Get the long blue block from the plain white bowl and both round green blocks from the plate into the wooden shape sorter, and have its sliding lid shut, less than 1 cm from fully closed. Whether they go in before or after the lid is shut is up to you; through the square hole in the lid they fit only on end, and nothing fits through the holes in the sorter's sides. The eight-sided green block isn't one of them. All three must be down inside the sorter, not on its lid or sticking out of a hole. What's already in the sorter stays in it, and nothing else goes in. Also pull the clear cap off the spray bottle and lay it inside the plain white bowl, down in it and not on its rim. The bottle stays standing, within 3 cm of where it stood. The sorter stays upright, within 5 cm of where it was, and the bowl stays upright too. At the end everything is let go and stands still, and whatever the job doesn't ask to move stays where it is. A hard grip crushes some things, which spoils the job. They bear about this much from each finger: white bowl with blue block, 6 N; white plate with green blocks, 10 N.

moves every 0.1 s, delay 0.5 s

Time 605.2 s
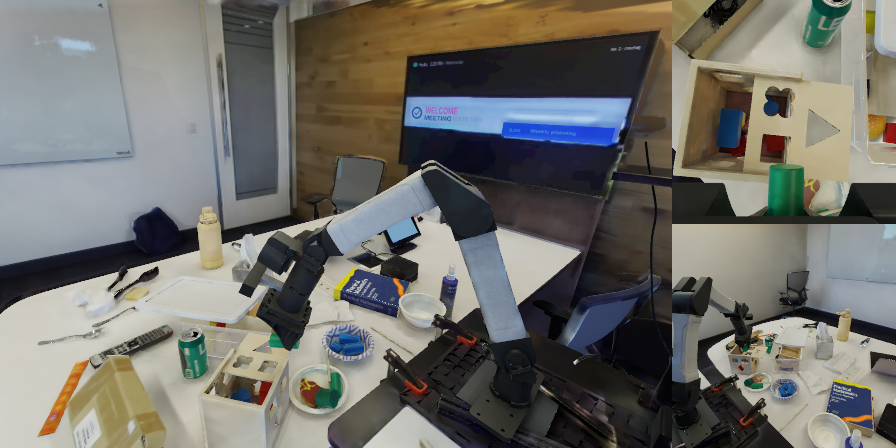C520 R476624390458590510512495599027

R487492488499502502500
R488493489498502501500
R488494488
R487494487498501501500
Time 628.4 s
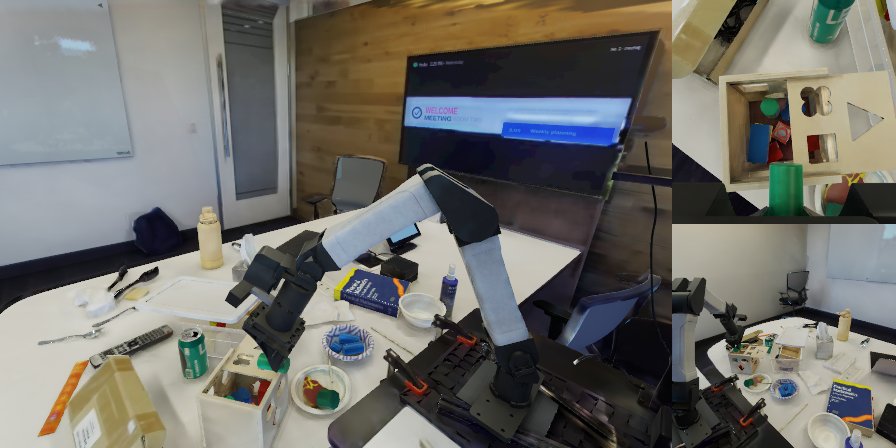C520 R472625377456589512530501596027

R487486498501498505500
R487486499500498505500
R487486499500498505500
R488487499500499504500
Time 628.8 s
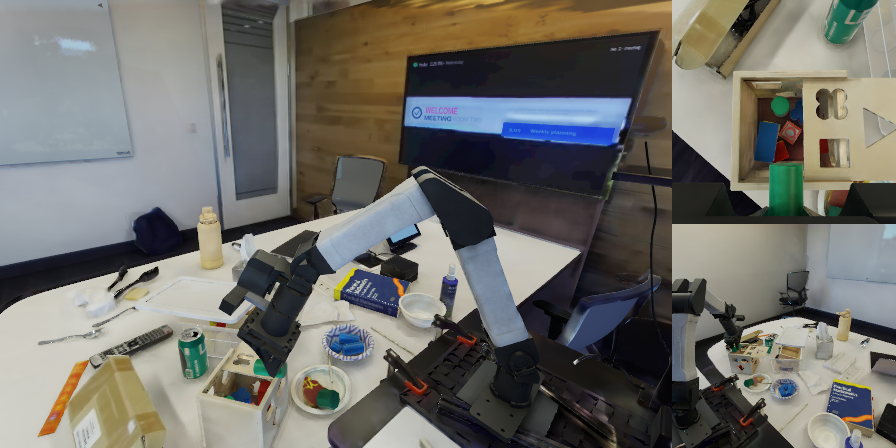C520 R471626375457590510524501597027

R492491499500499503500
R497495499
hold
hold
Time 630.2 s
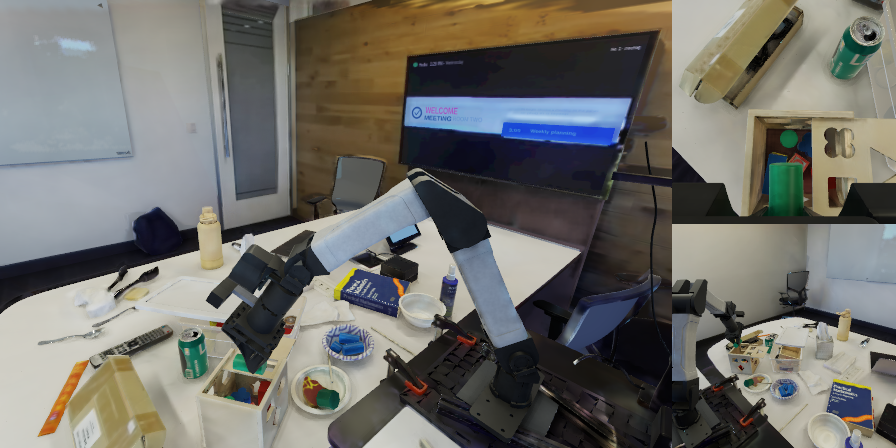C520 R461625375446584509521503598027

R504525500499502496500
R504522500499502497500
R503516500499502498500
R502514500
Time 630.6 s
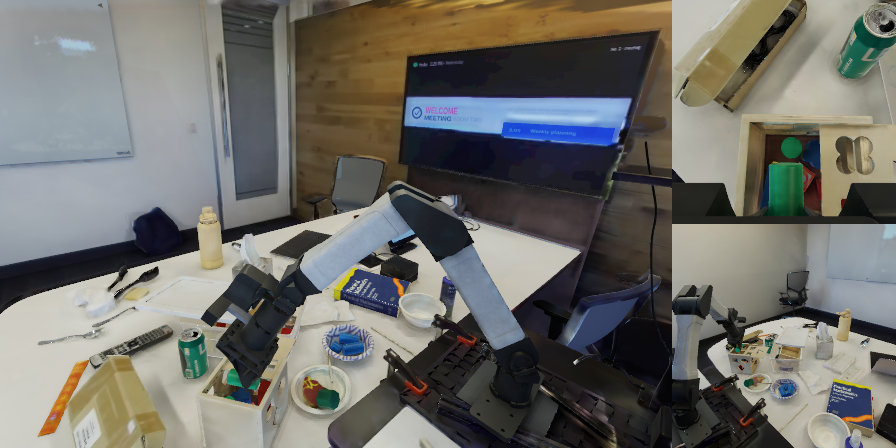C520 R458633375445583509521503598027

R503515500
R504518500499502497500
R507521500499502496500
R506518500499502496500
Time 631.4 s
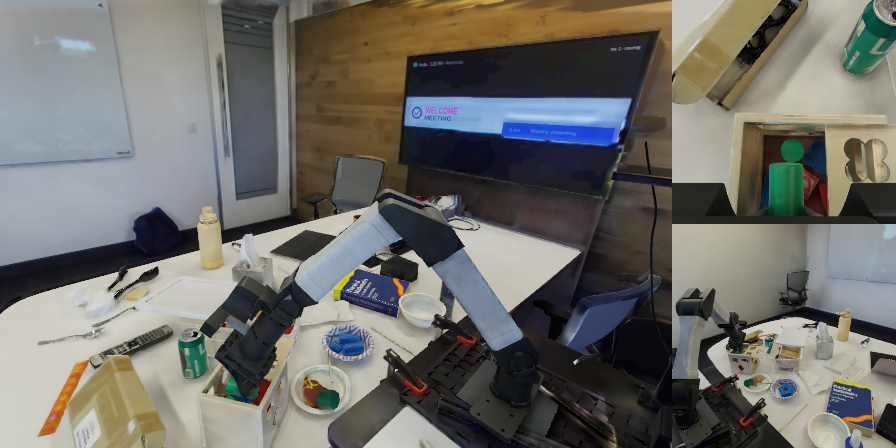C520 R457640375446584509521503598027

R503507500
R502507500
R502505501
R501502501
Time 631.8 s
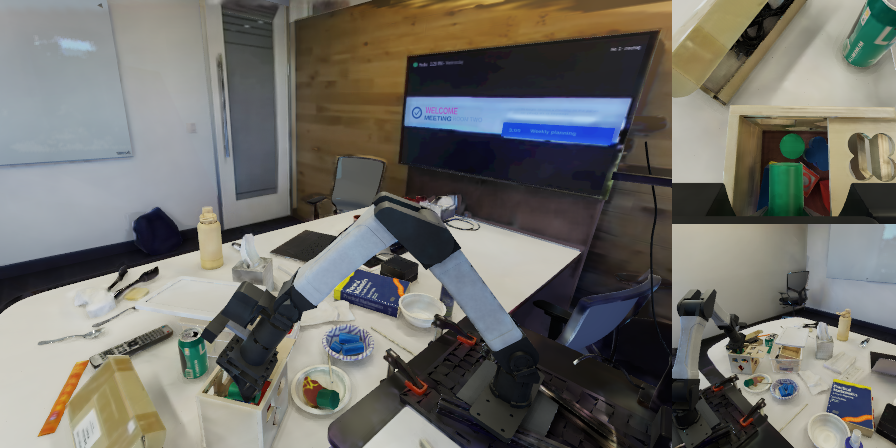C520 R458642375448585509521503598027

hold
hold
R500499501501500501514
R500499501501500501510
R500499501501500500506
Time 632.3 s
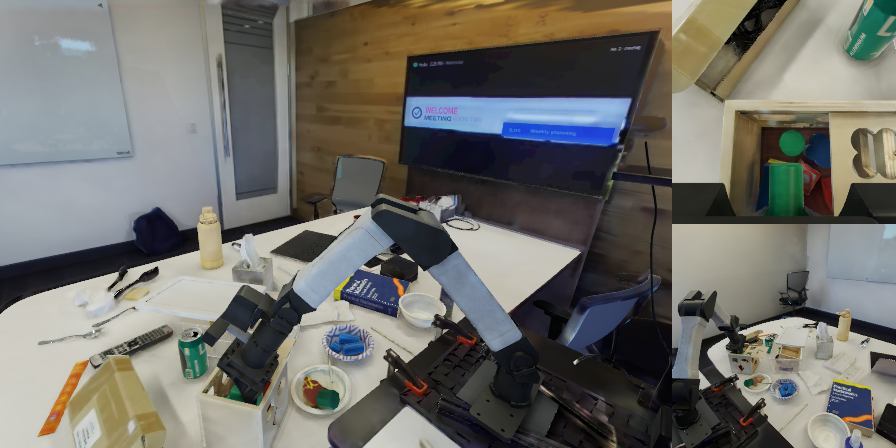C520 R459644375449586509523503597027

R500500501500500500495
R500499500
hold
hold
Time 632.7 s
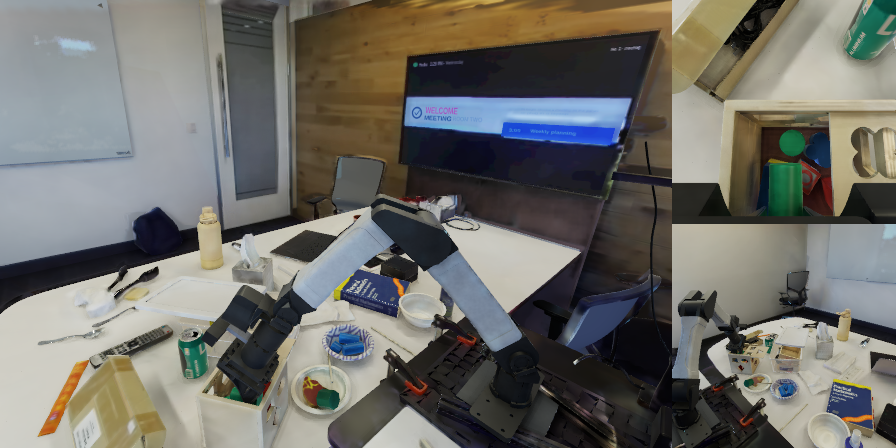C520 R459644375449586509523504597036

hold
R499491500500500502500
R498483501501500503500
R503474500
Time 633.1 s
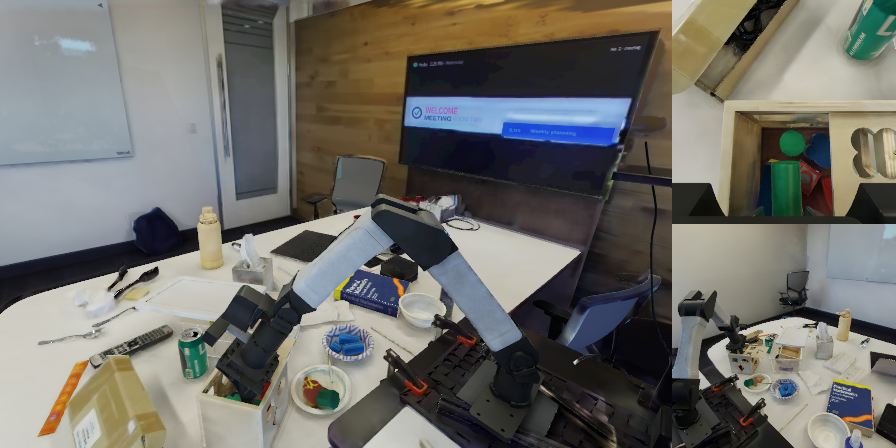C520 R459644375449586509523504597035

R507465499500500502500
R507443508501501503500
R503427516501501505500
R504436527501501504500
R503449535501501504500
R507465538502500501500
R508477529
R506484519501497500495
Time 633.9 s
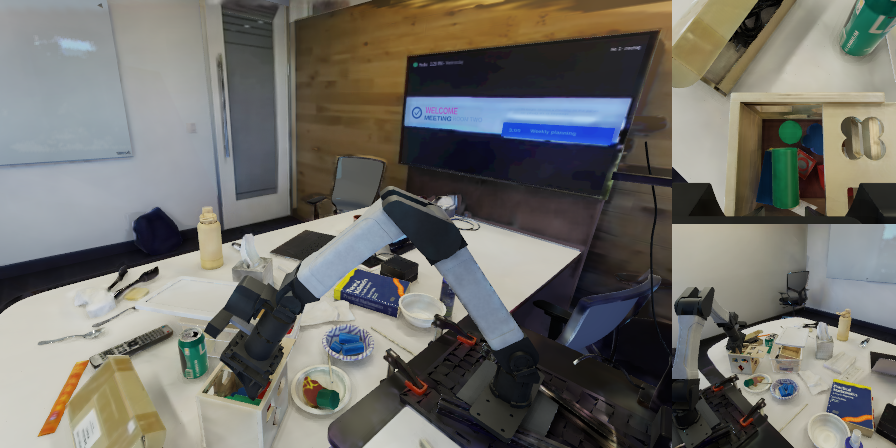C520 R463637375452587509523503597035

R504486514500496501495
R503487513500497500490
R502488513500498501490
R501489512500498501495
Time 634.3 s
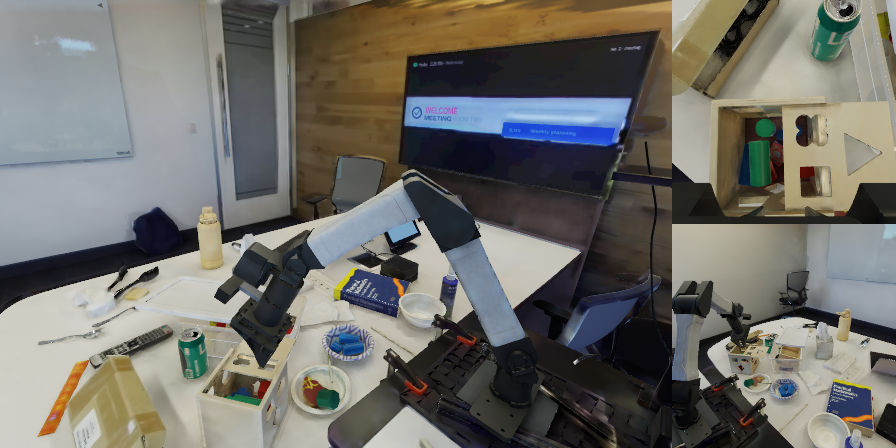C520 R467627385456589511527501596035

R502491511500498501494
R502493510500498500491
R503494511500498500494
R502494510500499500496
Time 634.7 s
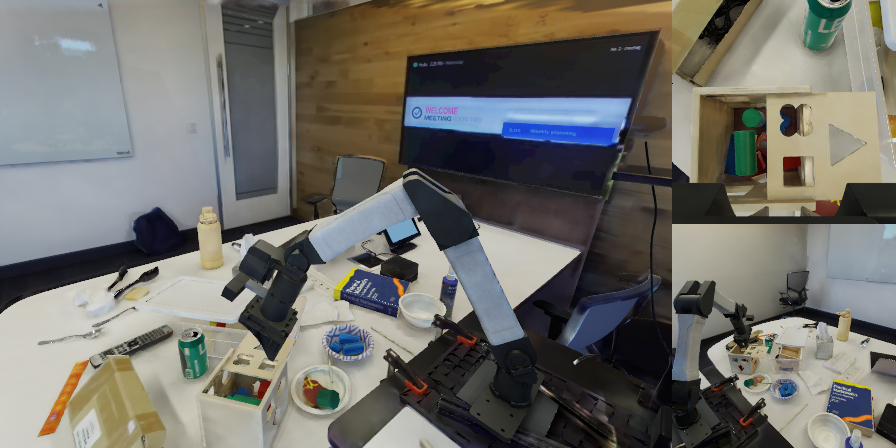C520 R469627388459590510526501597013

R500494508500499501495
R499494507
R498494506
R498494506
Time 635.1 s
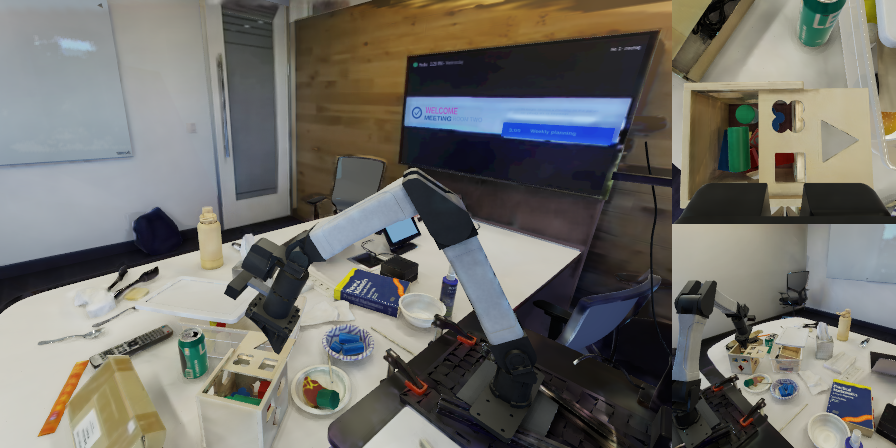C520 R471627390460591510525501597005

R498493506
R498494505
R498494505
R498495503
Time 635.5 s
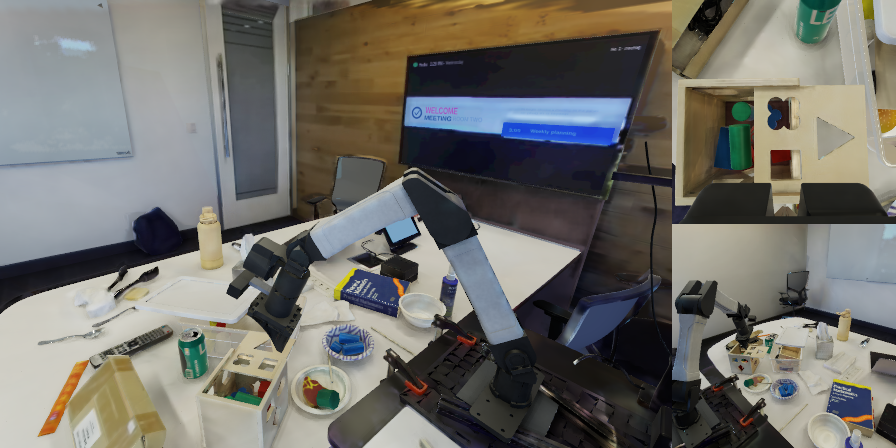C520 R471627390461591510525501597000

R499496501
R499496500
R500497500
R500497500
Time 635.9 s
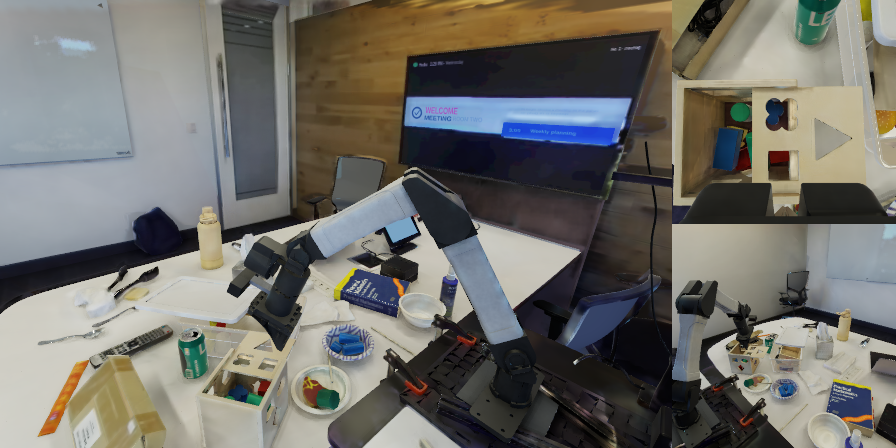C520 R471627391460591509525501597000

R499497500
R499497500
R499497500
R499497500
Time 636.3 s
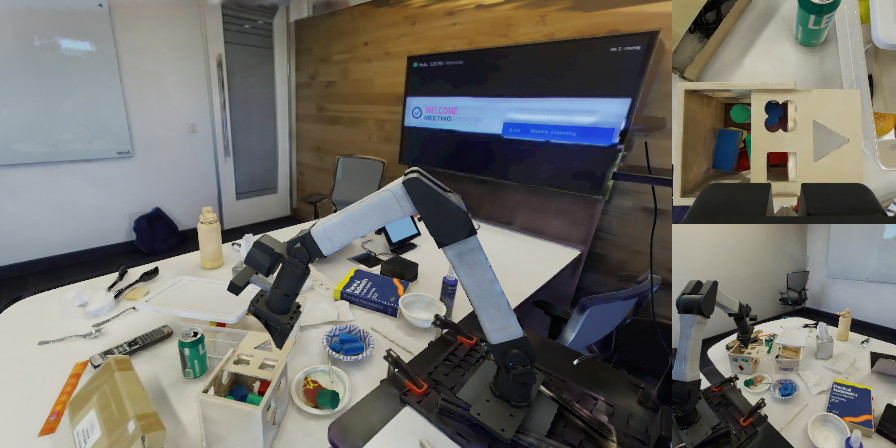C520 R471627392460591509524501597000

R499498500
R500498500
R500498500
R500498500
R495504498501500502500
R492510496501499504500
R491514494501499505500
R500518493
R507523491499500497500
R505524491499499498500
R505525491500499498500
R507528489499499497500
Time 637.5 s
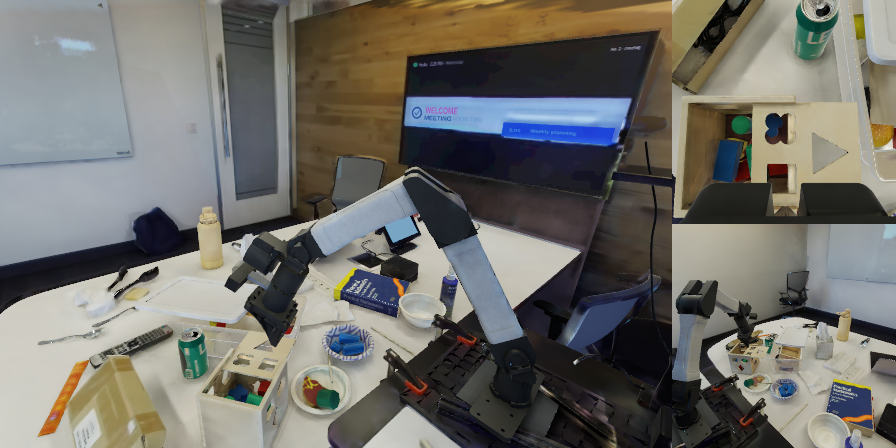C520 R467625393454588510524501597000

R507529489499499496500
R507530489499499496500
R508530489499500496500
R511530489499500494500
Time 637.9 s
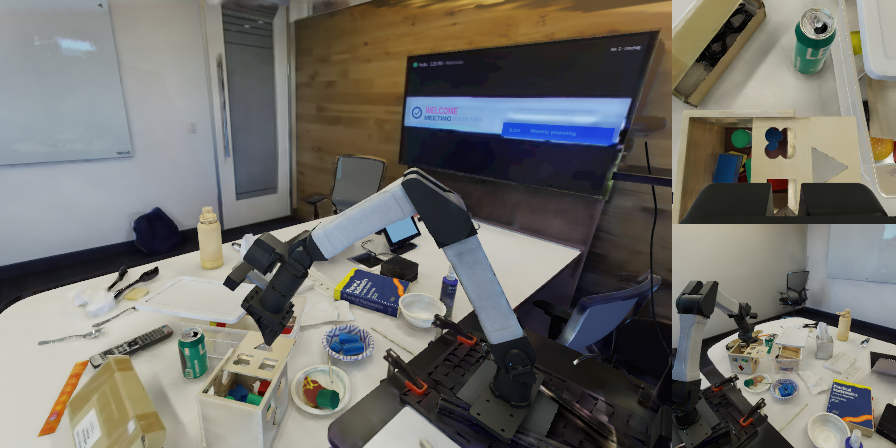C520 R464626394449585512524501597000

R513530489498500493500
R512528489498500493500
R512528490498500493500
R512528490498500493500
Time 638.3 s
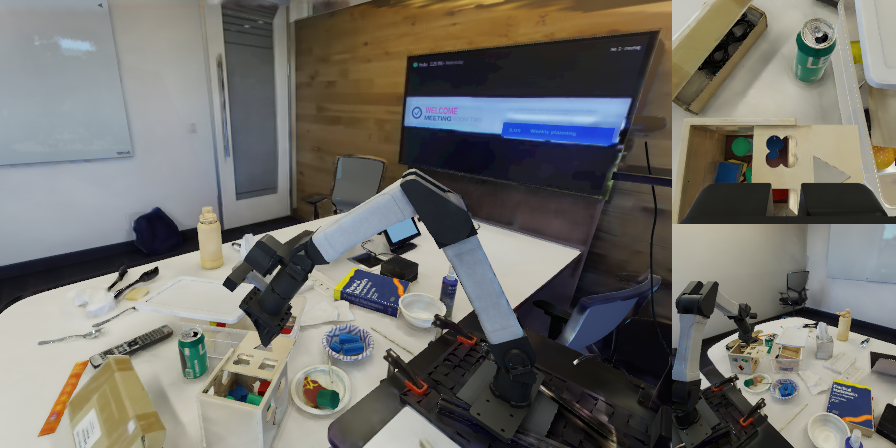C520 R462627393445583512523501597000

R511525491498500494500
R509520494499500495500
R505511498
R500502501
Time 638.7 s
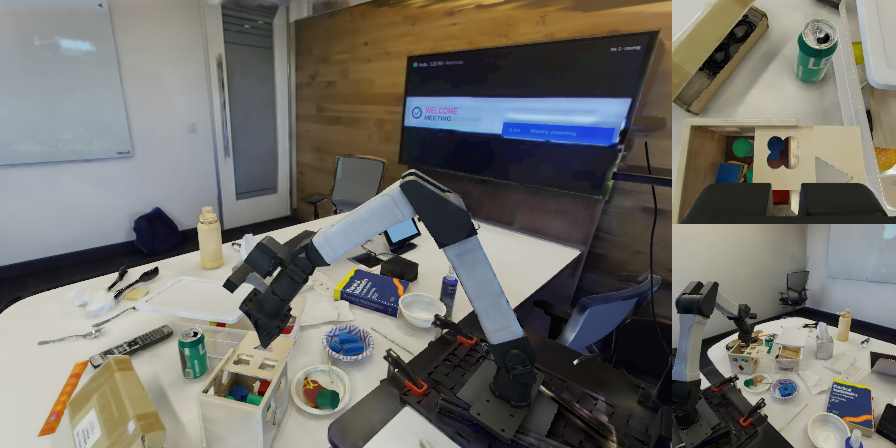C520 R463627393446583512523501597000

R498498501
R499499501
R499498501
R499499501
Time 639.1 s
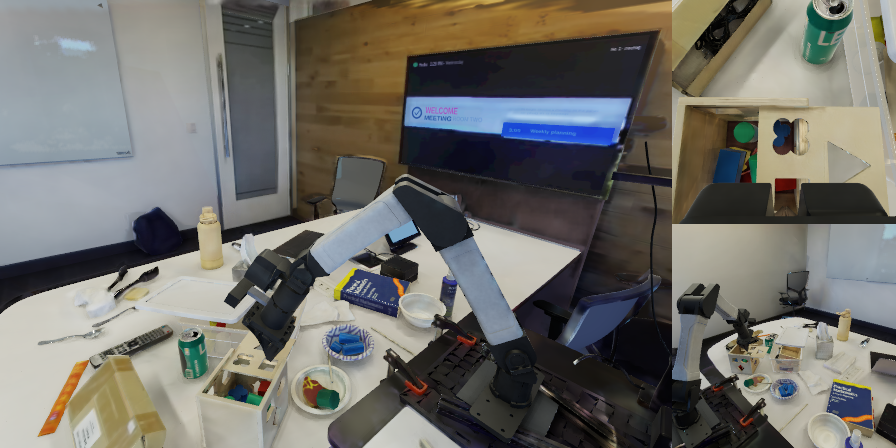C520 R466634390450586510523502597000

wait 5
R498504501
R497508501
R497512501
R500510501
R499509501
R498507501
R498509501
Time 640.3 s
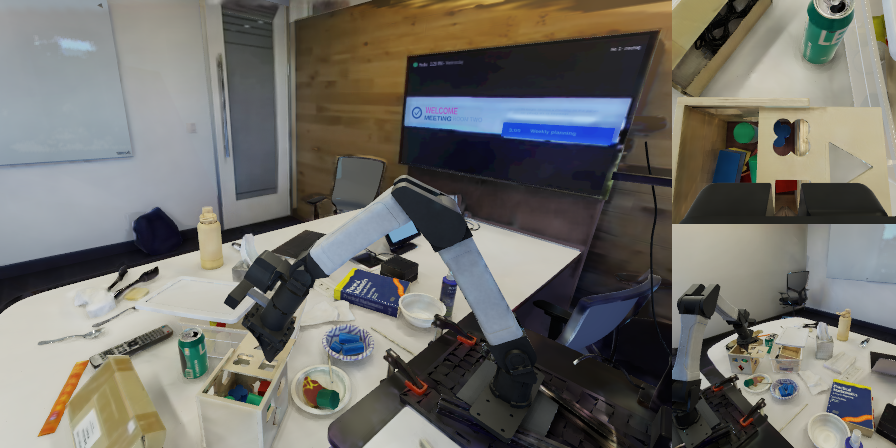C520 R465634390449586510523502597000

R498510501
R499509501
R499505501
R499502501
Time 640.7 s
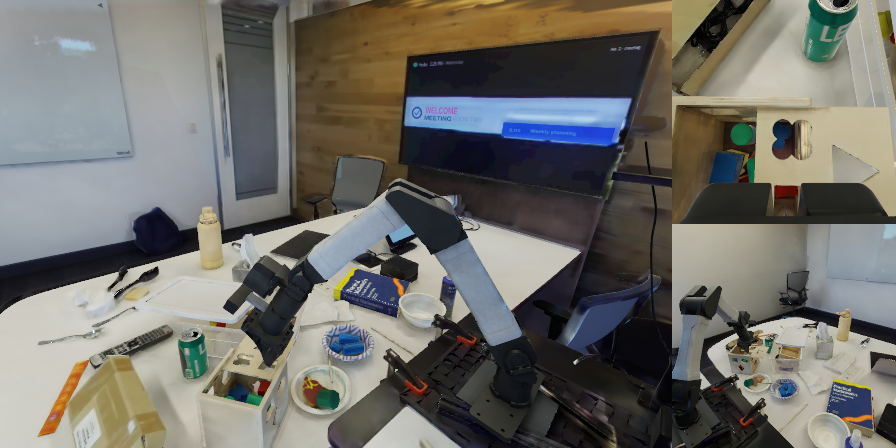C520 R464637390450586510523502597000

hold
hold
hold
hold
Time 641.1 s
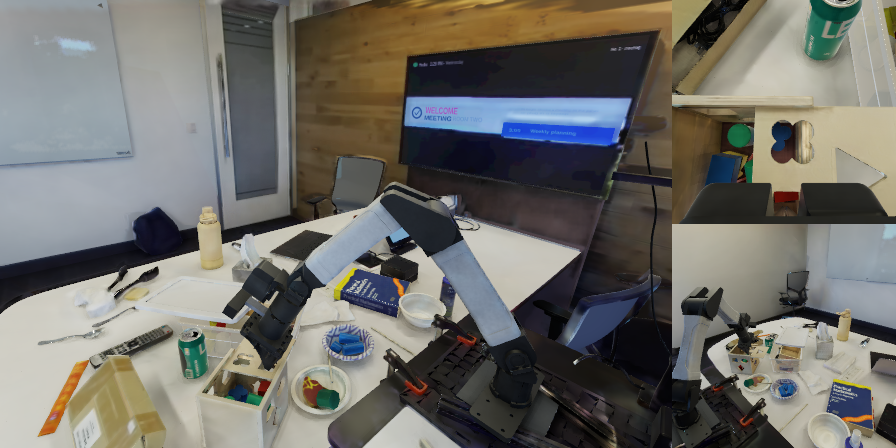C520 R464640391450586510523502597000

hold
R498499501
R498499501
R498498501
R498498501
R498498501
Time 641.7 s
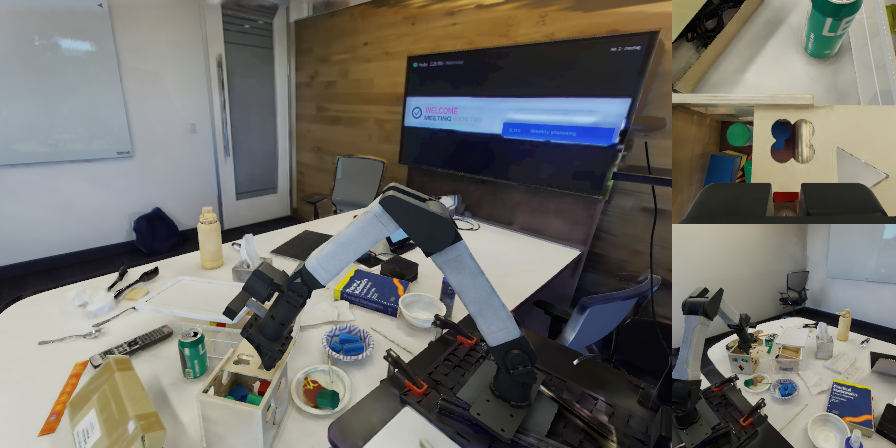C520 R465641391451586510523501597000

R498498501
R499499501
R498499496
R496499492
R492497482500500501500
R488495473
R489496467
R490497465
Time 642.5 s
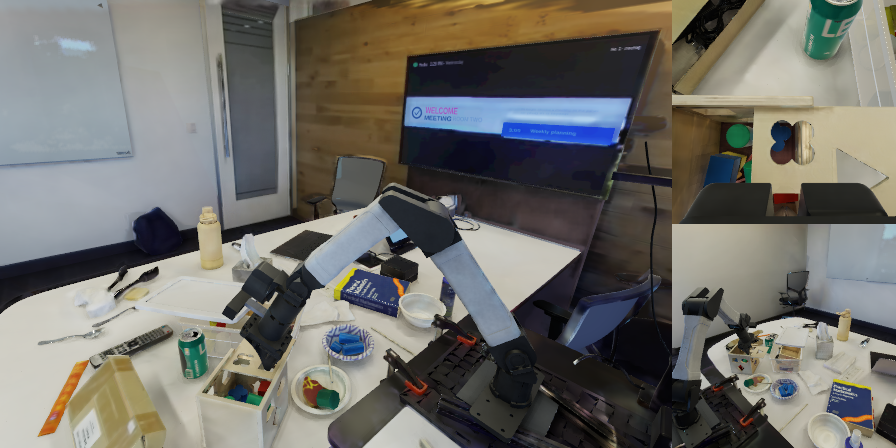C520 R464640391450586510523501597000

R493497471
R494498475498501501500
R495498479498502501500
R496499481
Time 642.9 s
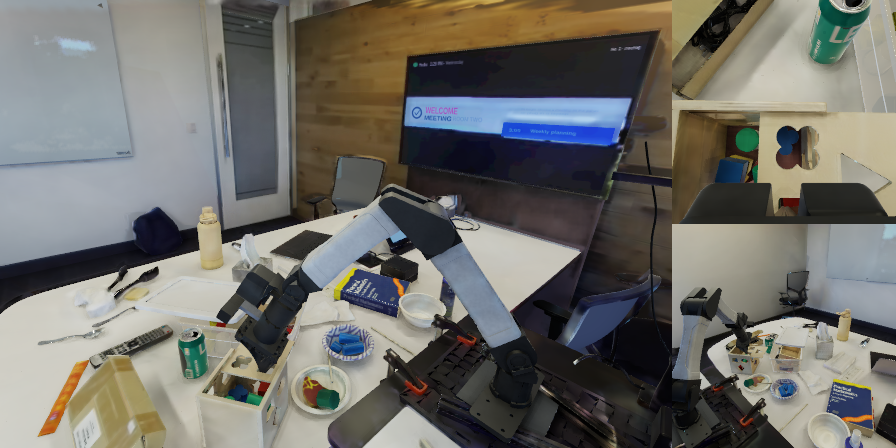C520 R461640386450586512522499597000

R496498482
R497498485
R499500486
R501501486497500500500
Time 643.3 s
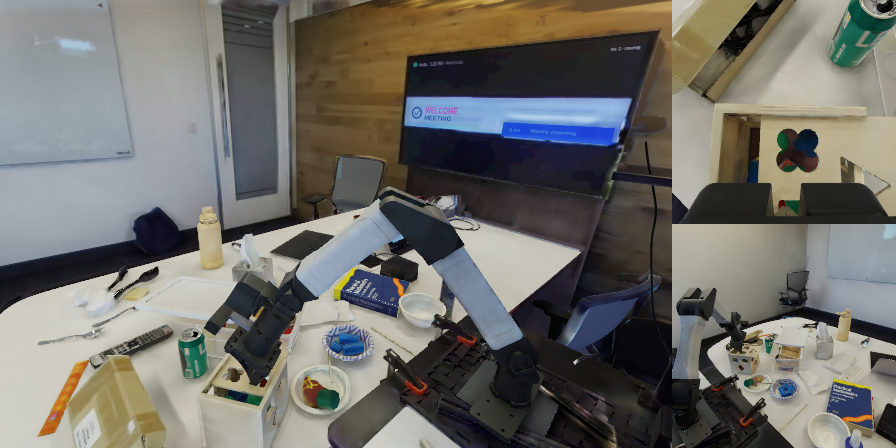C520 R460639379450586512522499598000

R502503486497500499500
R503504485497499498500
R503504487
R503503489
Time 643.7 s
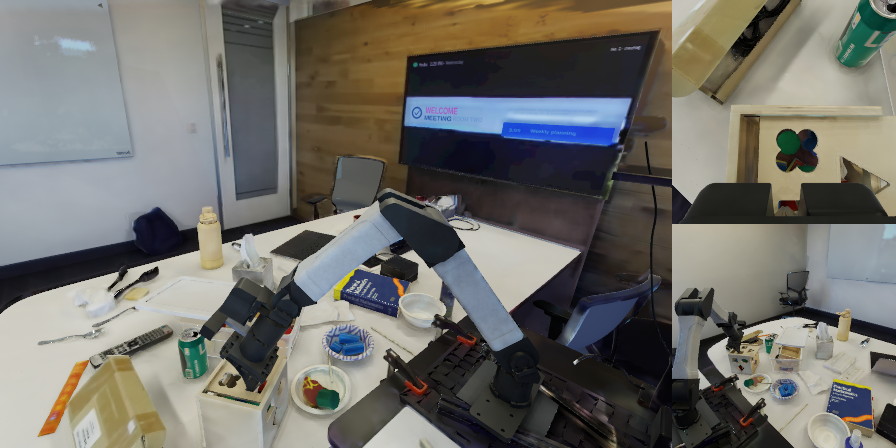C520 R459639375449585513523499597000

R504503491
R504503492
R504504492
R504503491
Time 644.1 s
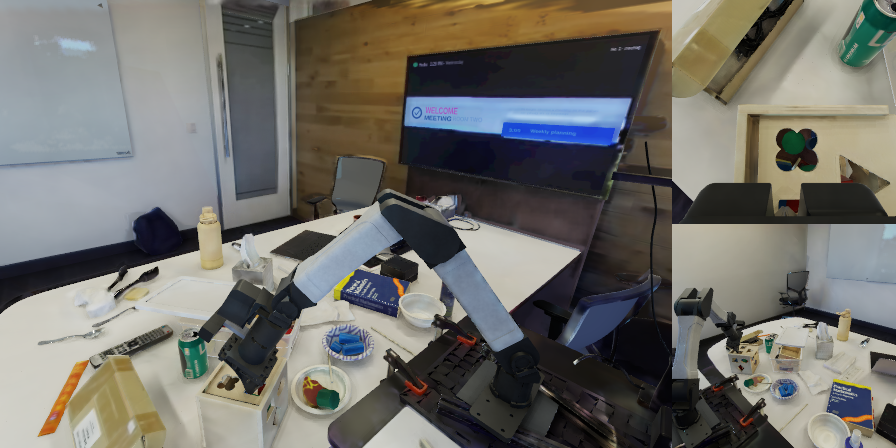C520 R459639374449585513523499597000

R503503493
R502502495
R502502496
R501502497
R501501498
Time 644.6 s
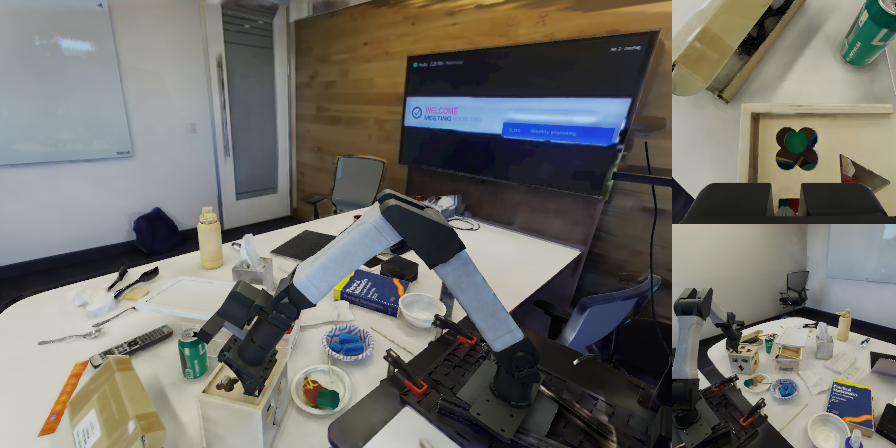C520 R459639373450586512523500597000

hold
hold
hold
hold
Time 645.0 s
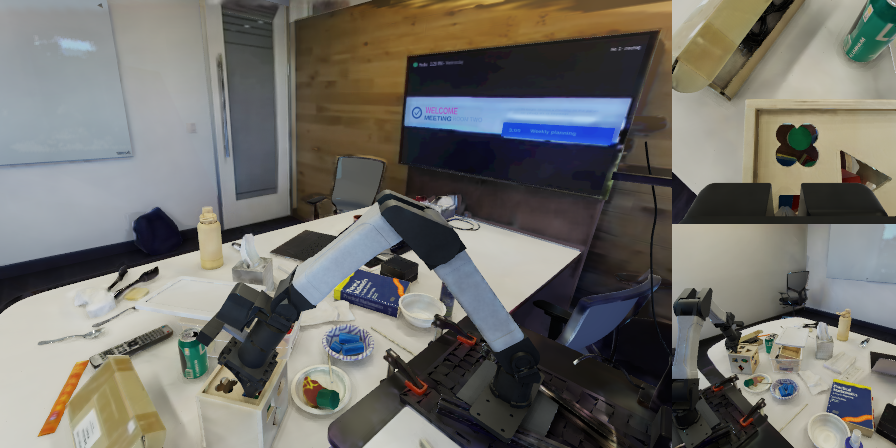C520 R459640372451586512523500597000

hold
hold
R498492501500500502500
R496483501501500504500
R497470503501501504500
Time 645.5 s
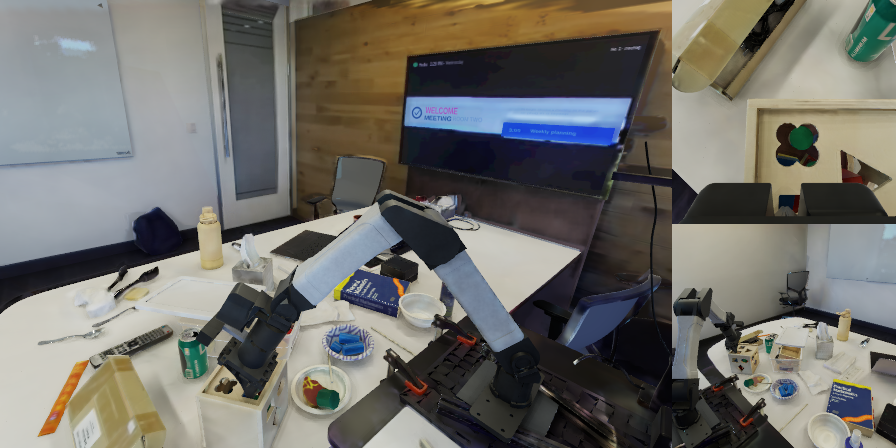C520 R459640371451586511523501597000

R498457506501501503500
R508451514501504503500
R511446521501507506500
R517450527502509507500
R527460533502511505500
R534471539502513503500
R536475540502514502500
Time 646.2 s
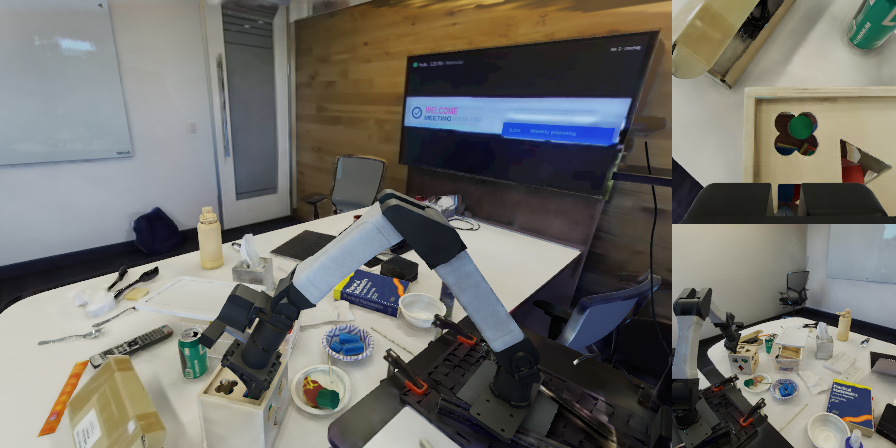C520 R463638371456589510523500597000

R535474540503514503500
R534472539503514504500
R534472539504514504500
R535474539504515504500
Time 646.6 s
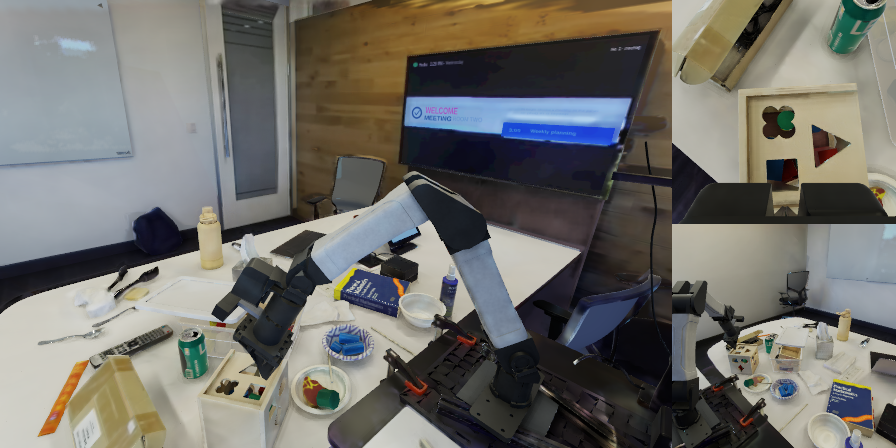C520 R470628376454588512529502596000

R537476539504515503500
R537478539504515503500
R538480540505515503500
R539481540505515502500
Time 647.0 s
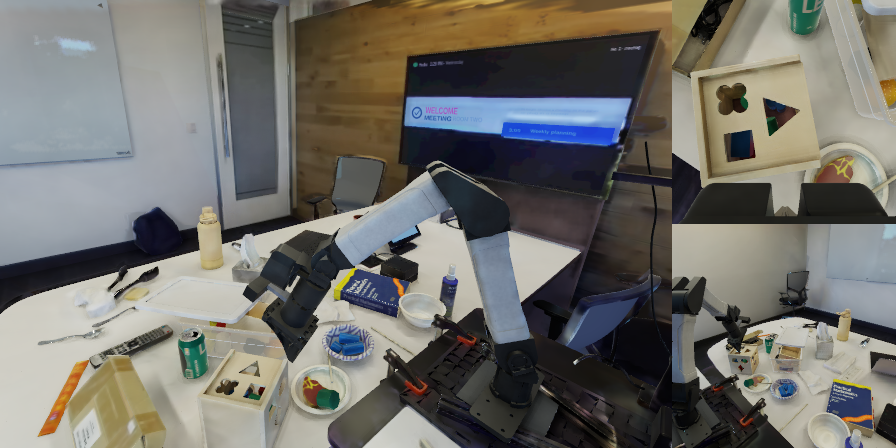C520 R481625385456588517540503591000

R539482539505515502500
R539482539505515502500
R540483538505515502500
R541485537505514501500
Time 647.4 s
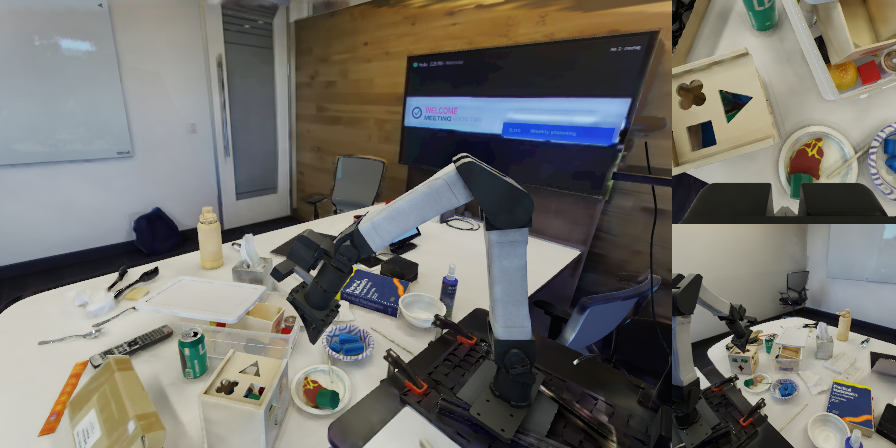C520 R491621394458588522552504586000

R541486536505514501500
R542487535505513501500
R541487534505512501500
R542486534505512500500
